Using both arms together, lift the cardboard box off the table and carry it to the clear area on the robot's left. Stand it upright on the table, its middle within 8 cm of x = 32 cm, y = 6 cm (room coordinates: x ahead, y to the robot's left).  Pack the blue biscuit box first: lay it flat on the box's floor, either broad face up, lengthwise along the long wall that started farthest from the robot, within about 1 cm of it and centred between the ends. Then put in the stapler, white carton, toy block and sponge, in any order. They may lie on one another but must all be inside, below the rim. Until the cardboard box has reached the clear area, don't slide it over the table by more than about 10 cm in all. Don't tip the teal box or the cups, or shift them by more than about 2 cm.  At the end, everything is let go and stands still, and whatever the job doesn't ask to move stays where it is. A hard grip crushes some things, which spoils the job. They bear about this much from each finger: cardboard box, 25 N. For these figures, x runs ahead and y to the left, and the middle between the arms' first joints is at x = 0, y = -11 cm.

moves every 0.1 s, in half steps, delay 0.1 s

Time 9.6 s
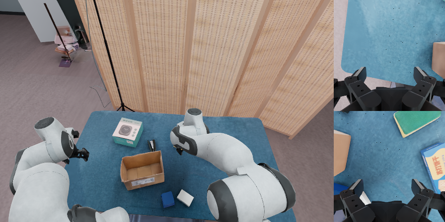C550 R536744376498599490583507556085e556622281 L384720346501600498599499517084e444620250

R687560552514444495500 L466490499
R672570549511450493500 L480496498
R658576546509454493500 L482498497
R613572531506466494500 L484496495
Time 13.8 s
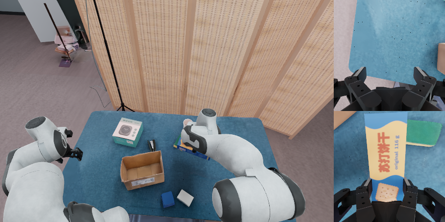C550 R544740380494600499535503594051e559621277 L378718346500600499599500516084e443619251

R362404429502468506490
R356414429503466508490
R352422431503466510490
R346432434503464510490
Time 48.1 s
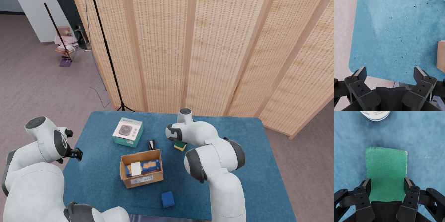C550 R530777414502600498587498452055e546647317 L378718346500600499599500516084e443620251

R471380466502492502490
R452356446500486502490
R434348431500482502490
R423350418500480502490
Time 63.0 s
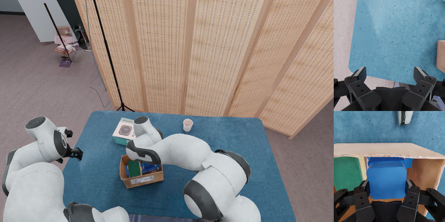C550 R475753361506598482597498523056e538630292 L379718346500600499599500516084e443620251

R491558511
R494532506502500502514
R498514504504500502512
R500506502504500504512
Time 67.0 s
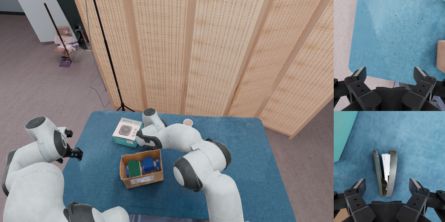C550 R478766403501600500597499524077e534648314 L379718346500600499599500516084e443620251

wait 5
R496524494
R491550493
R492574495
R492588497
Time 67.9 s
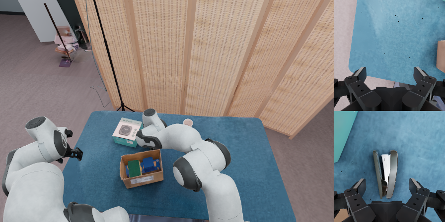C550 R477770403501600500597499524077e533650315 L379718346500600499599500516084e443620251

R494580500
R496562506
R499534508
R498512506
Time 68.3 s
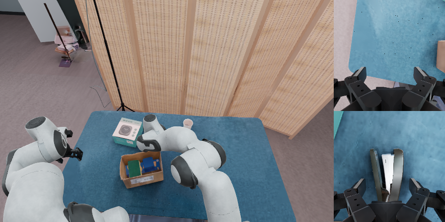C550 R477781402500600499597500524077e532654318 L379718346500600499599500516084e443620251

R498498504502502498460
R500494502502502498460
R502496500502502498460
R504496496502502498460
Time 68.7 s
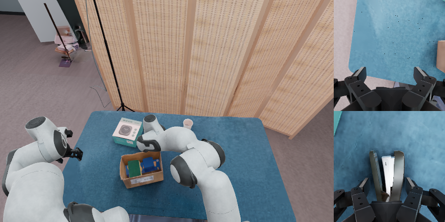C550 R477781402500600499597500524055e532655318 L379718346500600499599500516084e443620251

R506496494502502498460
R507498491500502498464
R509496489500502498467
R509496487500502498467
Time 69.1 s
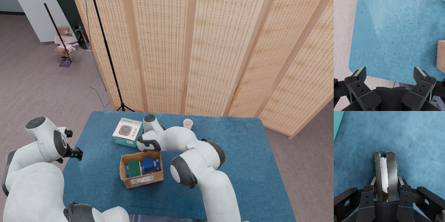C550 R476780403500600499597500524034e532655318 L379718346500600499599500516084e443620251

R511470483500502498467
R514444479
R514396477500506498490
R514356471500508496490
R515320463498514496490
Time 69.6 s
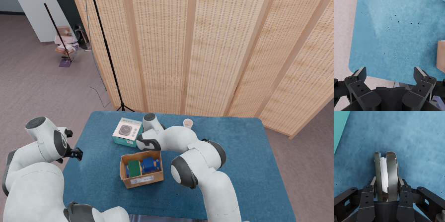C550 R476773404500600501597500523034e533651315 L379718346500600499599500516084e443620251

R512304455498518498490
R512300445498524500490
R509304439496528500490
R508328421494544500490
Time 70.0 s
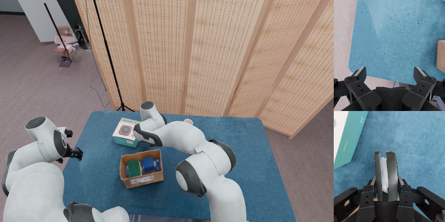C550 R477748403501600502599498515034e536641307 L379718346500600499599500516084e443620251

R505352411494560502490
R500404394494582502490
R497448382496600502490
R498492372494612500490
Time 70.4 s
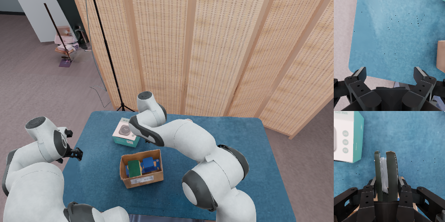C550 R475725395501600502599500483034e539632296 L379718346500600499599500516084e443620251

R499516366494616500490
R504524367496618502490
R508522369500618502490
R511526379500610504490
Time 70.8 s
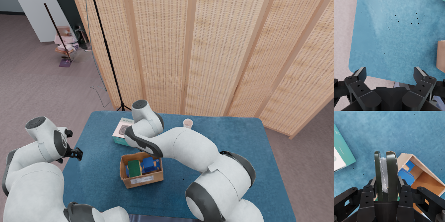C550 R472728376502600499566498425034e541627287 L379718346500600499599500516084e443620251

R511528387500602504490
R517532410500574504490
R521536430500550504490
R520524452500528504490
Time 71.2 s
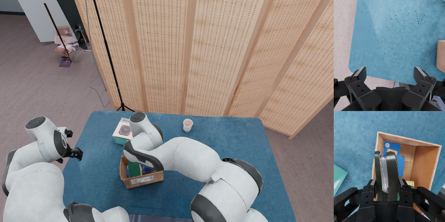C550 R472733365502600499533498405034e542624281 L379718346500600499599500516084e443620251

R518510469500516504490
R514498477500510504490
R510490479500508504490
R510488479500506504490
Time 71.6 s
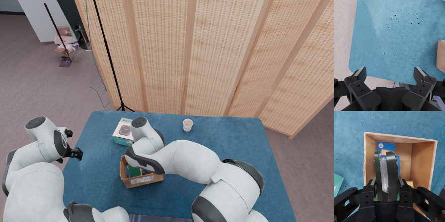C550 R473736363501600499525499403034e543623280 L379718346500600499599500516084e443620251

R511490481
R509492485
R505498492
hold
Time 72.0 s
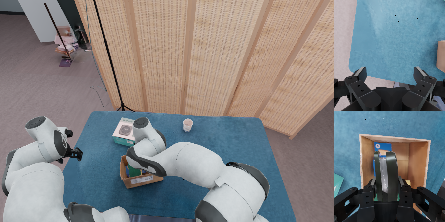C550 R475734360500600499523499403034e545622277 L378718346500600499599500516084e443620251

R498504502
R496506504
R496504504
R496504504
R496504504
R496504504
R496504504
R496504504
R496504504
R494522506
R492538507
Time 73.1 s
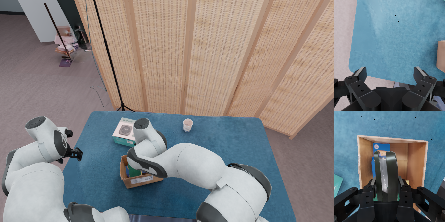C550 R475735360500600499523499403034e545622277 L378718346500600499599500516084e443620251

R493562509
R493580509
R497578508
R498570506
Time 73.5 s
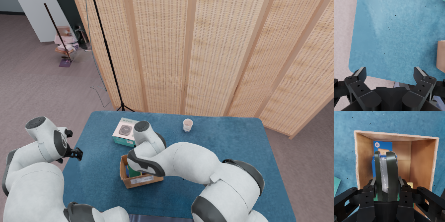C550 R473745361499600499523499403034e542624282 L378718346500600499599500516084e443620251

R500552506
R502538506
R504516504502500496521
R508502501504500496521
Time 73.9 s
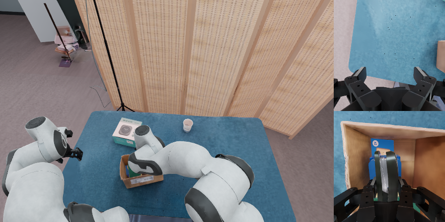C550 R473753361498600498523498403034e539627286 L378718346500600499599500516084e443620251

R510496499504498496521
R510496497504498496517
R517470489
R523444482
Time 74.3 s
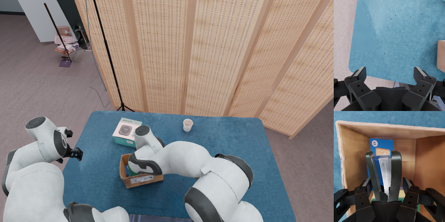C550 R473752361498600498522498403055e539627286 L378718346500600499599500516084e443620251

R523406482
R523374480
R521358482
R519356482
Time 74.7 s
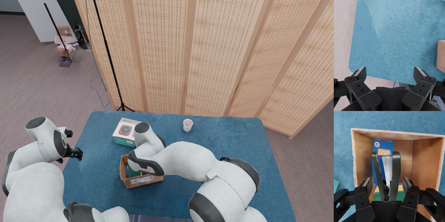C550 R474740361499600499522500403055e543624281 L378718346500600499599500516084e443620251

R509386489500498496531
R502420496498498498531
R500458496496498498531
R502484494496498496519
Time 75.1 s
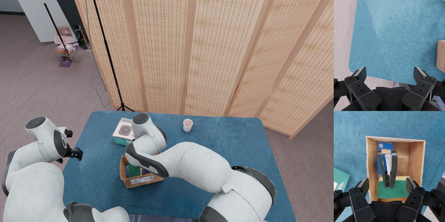C550 R474725361498600501522502402072e547621274 L378718346500600499599500516084e443620251

R505498492496498496507
R505500492496498496500
R505500492496498496500
R505500492496498496500
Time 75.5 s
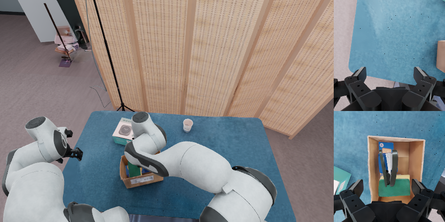C550 R474724361499600501522501402085e547621274 L378718346500600499599500516084e443620251

R504498494
R502498496
hold
hold
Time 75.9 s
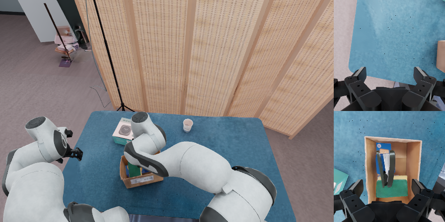C550 R474724360500600499522499403085e547621274 L378718346500600499599500516084e443620251

hold
hold
hold
hold
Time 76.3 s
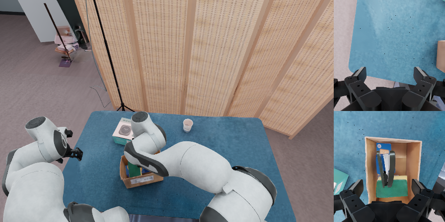C550 R474724361500600499523499403085e547621274 L378718346500600499599500516084e443620251

hold
hold
hold
hold
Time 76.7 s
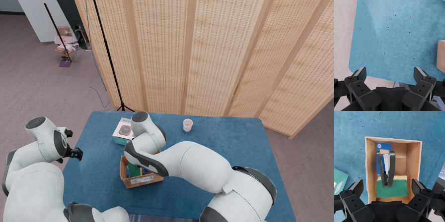C550 R474724361500600499523499403085e547621274 L378718346500600499599500516084e443620251

hold
hold
hold
hold
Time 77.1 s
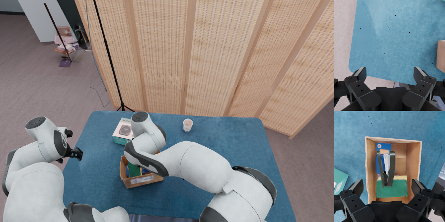C550 R474724360500600499523499403085e547621274 L378718346500600499599500516084e443620251

hold
hold
hold
hold
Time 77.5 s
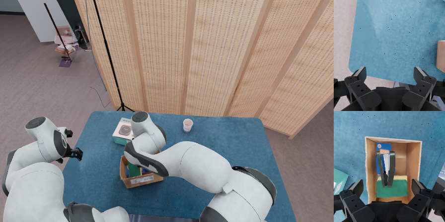C550 R474724360500600499523499403085e547621274 L378718346500600499599500516084e443620251

done
